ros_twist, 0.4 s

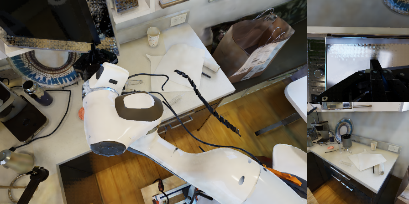R 546 269 573, 98 -7 -20, 7 100 -2, 1. Camera 108 236 1030, 40 -15 -90, -35 -94 0

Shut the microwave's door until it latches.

twist: {linear: {x: 0.163, y: -0.063, z: 0.000}, angular: {x: 0.00, y: 0.16, z: 0.12}}
gripper: {position: 0.000}
